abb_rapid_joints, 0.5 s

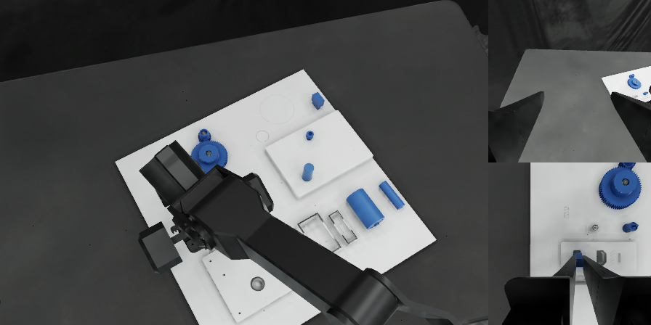R joints 30 118 87 -39 5 14, 410 -30 45, 33 9 -94, 27 -96 0, 6. L joints 0 70 75 -44 1 0, 354 252 291, 78 -1 -63, -1 -100 0, 86. Camera 156 -34 759, 43 -11 -90, -26 -97 -1
T_ROB_R: MoveAbsJ [29.9,118.4,87.1,-39.1,5.0,13.7], vmax, fine, tool0;
T_ROB_R: g_MoveTo 6.5;
T_ROB_L: MoveAbsJ [0.2,69.7,74.5,-43.9,0.6,0.4], vmax, fine, tool0;
T_ROB_L: g_MoveTo 85.8;

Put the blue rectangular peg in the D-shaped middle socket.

T_ROB_R: MoveAbsJ [30.0,119.2,86.0,-37.5,5.3,13.9], vmax, fine, tool0;
T_ROB_R: g_MoveTo 2.4;
T_ROB_L: g_MoveTo 86.0;
